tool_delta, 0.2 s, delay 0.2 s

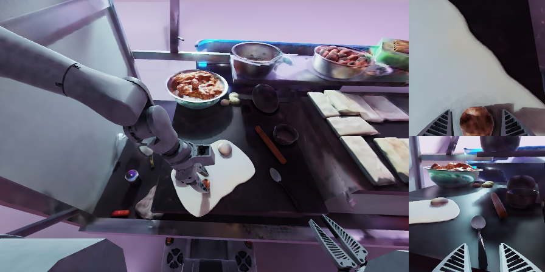R 352 524 90, -30 22 93, 95 0 31, 35. L 2 549 229, 37 93 -2, -4 0 -100, 55. Base. Head 0 50. Camera 580, 0 77 64, 100 0 0

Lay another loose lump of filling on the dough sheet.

R500500500500500500501 L504501478500500500501 B500500500
